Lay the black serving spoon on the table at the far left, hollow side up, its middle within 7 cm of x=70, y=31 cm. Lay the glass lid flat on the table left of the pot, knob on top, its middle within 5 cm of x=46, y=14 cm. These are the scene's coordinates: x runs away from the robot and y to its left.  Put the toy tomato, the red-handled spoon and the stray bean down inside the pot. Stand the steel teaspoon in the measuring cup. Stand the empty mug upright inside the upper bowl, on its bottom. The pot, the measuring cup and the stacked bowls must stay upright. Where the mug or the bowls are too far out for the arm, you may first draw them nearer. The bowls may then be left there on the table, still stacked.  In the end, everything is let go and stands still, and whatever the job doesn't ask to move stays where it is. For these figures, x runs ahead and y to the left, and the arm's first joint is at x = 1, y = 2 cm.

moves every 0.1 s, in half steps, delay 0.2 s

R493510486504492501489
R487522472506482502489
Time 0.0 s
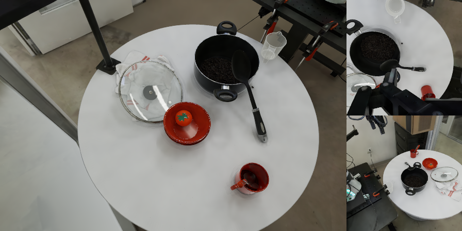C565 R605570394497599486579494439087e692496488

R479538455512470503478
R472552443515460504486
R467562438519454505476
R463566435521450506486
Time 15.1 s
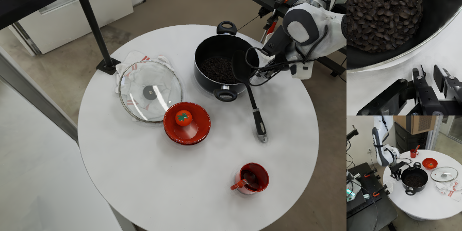C565 R588688386468591526562500578021e619521388

R495526497
R495524497
R497522497
R497520497
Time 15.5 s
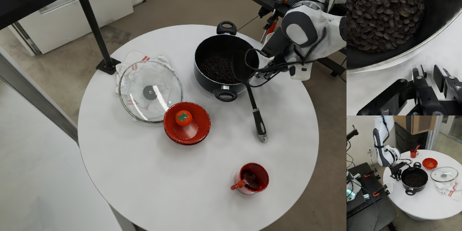C565 R588689386468591526562500578021e619522387

R497520497
R497518497
R498514499
R501510498
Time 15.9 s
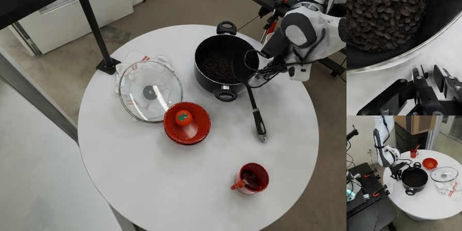C565 R587691386468591526562500578021e619523387

R500500500
hold
hold
hold
Re500500500
Re500500500
Re500500500
Re500500500
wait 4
R500500500500500500479
R500500500500500500479
R501500502500500500483
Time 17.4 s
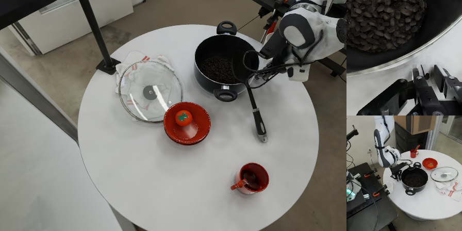C565 R587691385468591525562500578017e618524387

R503500505502500501493
R503500505502500501494
R503500505502500501494
R503500505502500501494
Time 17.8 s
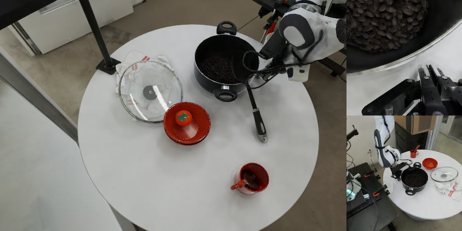C565 R587691385468591525562500578006e618523387

R503500505
R503500505
R503500505
R503500505
R503500505
R503500505
R503500505
R503500505
R503500505
R503500505
R503500505
R503500505
R503500505
R503500505
R503500505
R503500505
R503500505
R508476500
R516452496
R529420483
R538386465
R544362451
R549348449
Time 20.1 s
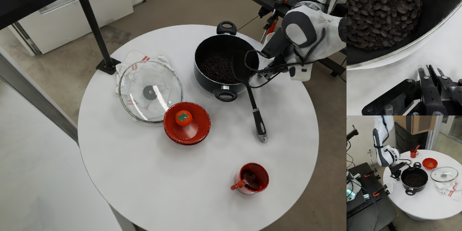C565 R591688385470591527563498578006e620519389

R537342460496498501494
R526342472
R492344492493502496494
R467346508489506493494
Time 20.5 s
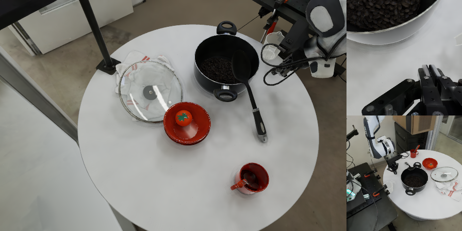C565 R597671377470592526562498578006e626505398

R438346523486508490494
R422346531482508489494
R399350538481510487494
R384356540477510486494
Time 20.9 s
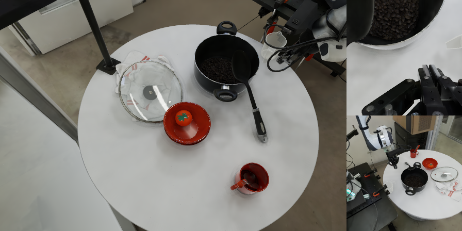C565 R591653378476594523565498576006e629492413

R362394545477510486494
R347428549477508486494
R350484545477508486494
R350526535477508486494
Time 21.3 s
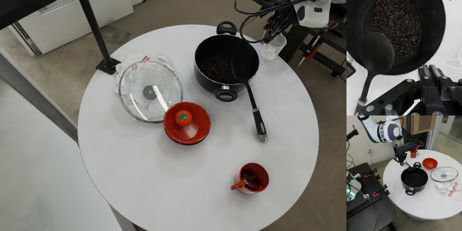C565 R573638386486598516570498572006e629486427

R366564521478506488494
R380590510480506489494
R399608498484506490494
R409616493484506492494
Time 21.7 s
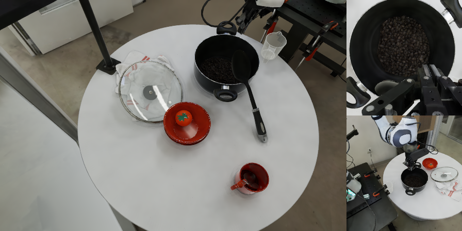C565 R555643395495600508573498569006e619490429

R425622487487504495494
R436628483488502497494
R450630479492502500494
R459632477493502502494
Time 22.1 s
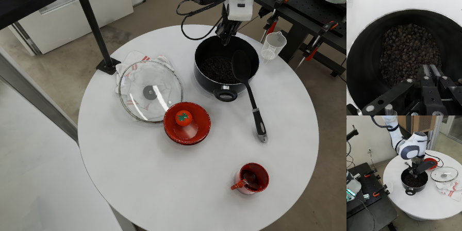C565 R547661398501600503574497567006e602503427

R465616476493500504494
R466600481494500507494
R463572484496500507494
R462550488498500508494
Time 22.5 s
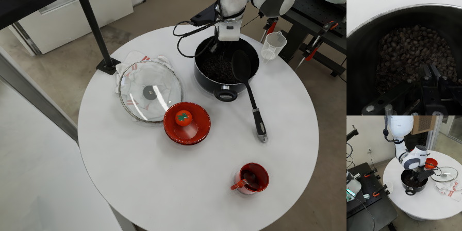C565 R547680396503600501575497566006e592517424

R462524488498500508494
R462506488498498508494
R466494489498498508514
R468488489498498508514
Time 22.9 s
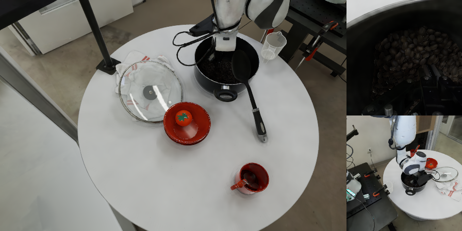C565 R546688396504600501575497566006e588524423

R470488490498498508514
R471488492498498508511
R477490494500500506500
R484492498
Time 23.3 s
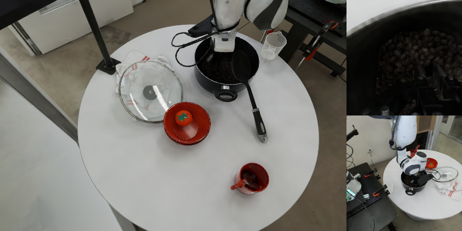C565 R544688395502600500574499567020e588525423

R494496498
hold
hold
hold
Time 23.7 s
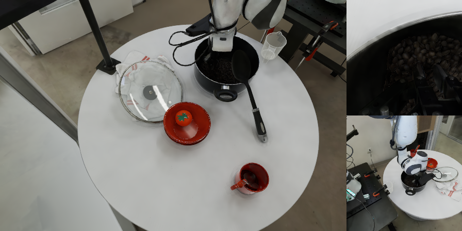C565 R542687395500600500575500567020e588525422

hold
hold
hold
hold
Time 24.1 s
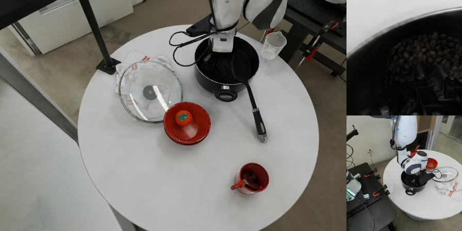C565 R542687394500600501575500566020e588524422

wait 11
R500470500
R500444500
R500404500
R504372501
R499356479499508496500
